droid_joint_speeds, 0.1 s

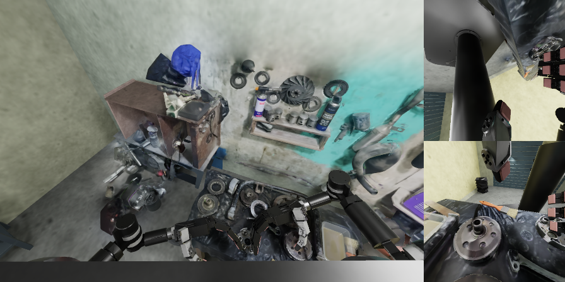R joints 131 -65 -123 -51 -70 -93 133, 296 -309 118, -87 46 18, 5 45 -89, 114, tips -36 85 166, 54 207 224, 52 234 200, 52 252 167. L joints 68 84 126 59 60 51 55, 254 2 128, -62 -66 42, -26 68 69, 114, tips -31 -93 163, 43 -213 209, 37 -239 184, 35 -256 151. Torso joints 13. Base. Camera 108 -2 914, 71 0 -71, 0 -100 0

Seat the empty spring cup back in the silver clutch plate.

[-0.01, 0.00, 0.00, -0.01, 0.00, 0.00, 0.00, 0.03, 0.000, 0.000, 0.000, 0.000, 0.000, 0.000, 0.000, 0.000, 0.000, 0.000, 0.000, 0.000, 0.00, 0.00, 0.00, 0.01, 0.00, 0.00, 0.00, 0.07, 0.000, 0.000, 0.000, 0.000, 0.000, 0.000, 0.000, 0.000, 0.000, 0.000, 0.000, 0.000, 0.000, 0.000, 0.000, 0.00]
